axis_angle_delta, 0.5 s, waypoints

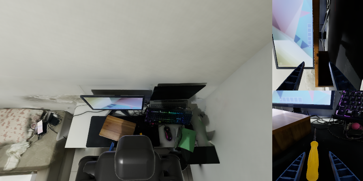R 186 -117 45, 92 29 -27, 30 -95 0, 51. L 160 179 73, 99 -16 -1, -1 -1 -100, 51. Camera 76 -38 1239, 48 -1 -87, -2 -100 0

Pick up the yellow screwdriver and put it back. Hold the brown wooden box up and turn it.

right position: 0.0 0.0 0.0; rotation: -0.21 -0.25 0.94 0.1; gripper: 5.0
left position: 0.2 0.0 -0.6; rotation: 0.15 -0.99 0.05 0.2; gripper: 5.1
